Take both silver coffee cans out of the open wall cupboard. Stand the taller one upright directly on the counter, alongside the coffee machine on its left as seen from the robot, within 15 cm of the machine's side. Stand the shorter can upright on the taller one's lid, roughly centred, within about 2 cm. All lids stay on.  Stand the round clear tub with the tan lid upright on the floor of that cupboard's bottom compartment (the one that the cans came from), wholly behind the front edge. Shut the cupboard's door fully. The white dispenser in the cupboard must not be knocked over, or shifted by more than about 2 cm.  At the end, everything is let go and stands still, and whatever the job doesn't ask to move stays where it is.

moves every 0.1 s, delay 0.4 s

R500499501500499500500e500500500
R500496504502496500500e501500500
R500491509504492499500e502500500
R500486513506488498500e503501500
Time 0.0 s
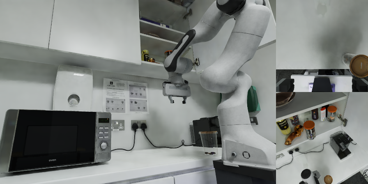C485 R567460484502600499591499542079e615375380

R500481516508484497500e505501500
R500476519510481496500e506501499
R500472521511479495500e507502499
R500468523511476494500e507501500
R500464525512474492500e508501501
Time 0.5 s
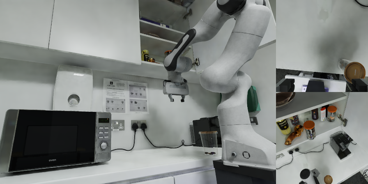C485 R567456488504600506584494554078e616375380

R500460526514472490500e509502501
R499456525515471488500e509502500
R499452525515470487500e510502500
R501448524515471485500e509502501
R501445523516471482500e510502502
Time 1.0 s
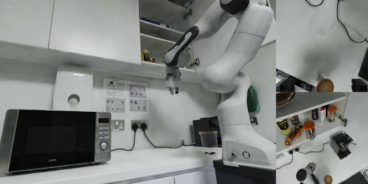C485 R566440500507595530551471581078e619376380

R500444520516472480500e510502502
R500443518516473479500e511502503
R502442517516474477500e511502503
R503441514517476476500e511502503
R502442510516478475500e510503503
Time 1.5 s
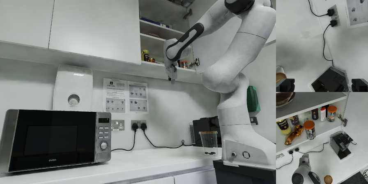C485 R566413512508580560491441580078e623377379

R503444508516480474500e510502503
R505446506515482474500e510502503
R505449504515484475500e510502503
R506451501514487476500e509502503
R505455500513490476500e508502503
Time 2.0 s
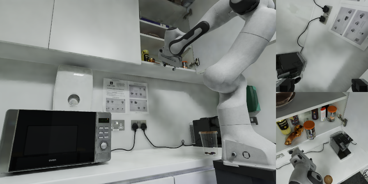C485 R566382519505555583434440544078e628378380

R506460499512491478500e507502504
R505464499511493480500e507502504
R506469498509494482500e507502503
R504475498507496485500e506501503
R503480498506497488500e504501502
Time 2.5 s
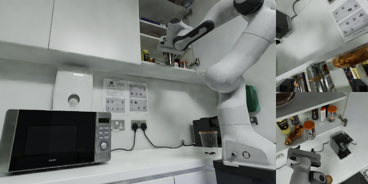C485 R569356520502530595405471512078e632379381

R503486498505498491500e503501501
R502492499503499495500e503501501
R501497500e502501501
hold
hold
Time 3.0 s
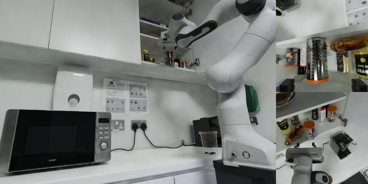C485 R571343519501516599400497501078e634380383

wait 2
R503503511
R506505522
R508508533
R508507535
R507505535
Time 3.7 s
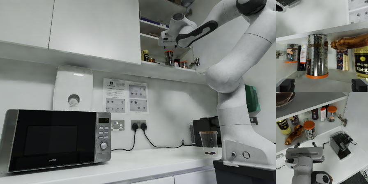C485 R572341519501514599400500501078e634379383

R506504535
R502502534
R500501529
R499499522
R499499517
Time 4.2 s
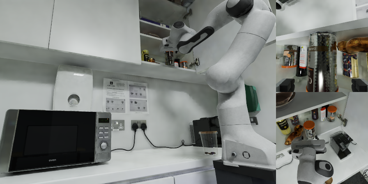C485 R576345535501514599400501501078e630375391

R500499515
R500499513
R500500511
R500500507
R500500504
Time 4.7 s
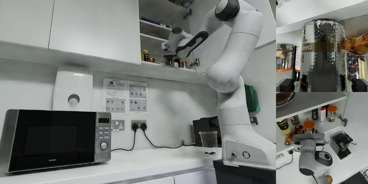C485 R576346547501514599400501501078e625372400

hold
R500499501500499501495
R500500501500499501495
R500500501500500500491
R500500500500500500491
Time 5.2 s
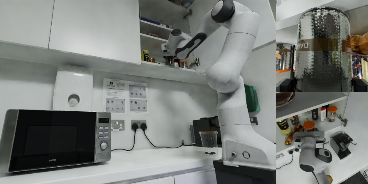C485 R576346551501514599400501501078e623371403

R500500500500500500495
R500500500500500500495
R500498500500500500495
R500495500500500500506
R500492500
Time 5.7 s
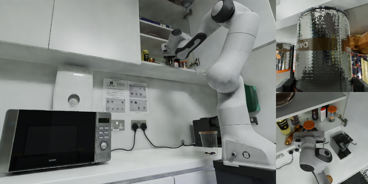C485 R576346551500514599400500500072e623371403

R500489500
R500493500
R500497500
hold
hold
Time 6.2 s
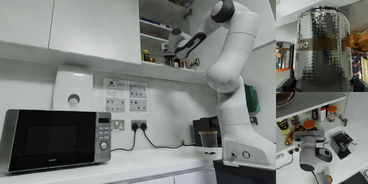C485 R576344551500514599400500500072e623371404

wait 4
R500499485
R500499470
R501499465
R508505468500503500500
R512509472500506500500
R513510471500507500500
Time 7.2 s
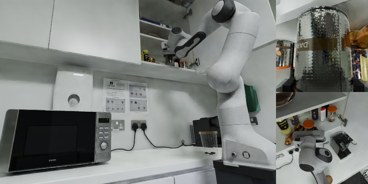C485 R576342548500514599400500500072e624371402

R518515478500508500500
R523524490500509500500
R523528496500509500500
R519527497501507500500
R518527499501506500500
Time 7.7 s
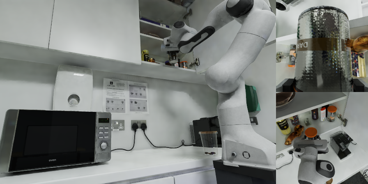C485 R581345532507514599400500507072e631376388

R517532503500505500500
R516532505500505500500
R516530506501504500500
R515531507501504500500
R514531509500503500500
